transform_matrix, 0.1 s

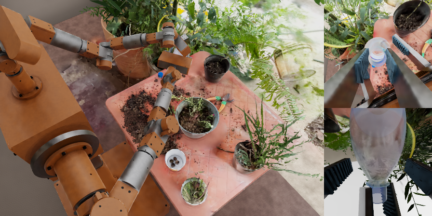R 690 237 243, 77 60 -24, -60 80 4, 88. L 684 231 278, 47 23 -85, 6 -97 -23, 26. Camera 67 -482 1189, 30 43 -85, 82 -57 0
right matrix: -0.213 -0.604 0.768 0.690 -0.110 0.796 0.595 0.237 -0.971 0.042 -0.236 0.243; gripper: 0.088
left matrix: 0.881 0.061 0.469 0.684 -0.058 -0.970 0.234 0.231 0.469 -0.234 -0.852 0.278; gripper: 0.026

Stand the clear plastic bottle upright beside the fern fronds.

left matrix: 0.894 0.053 0.446 0.690 -0.049 -0.976 0.214 0.236 0.446 -0.213 -0.869 0.279; gripper: 0.020
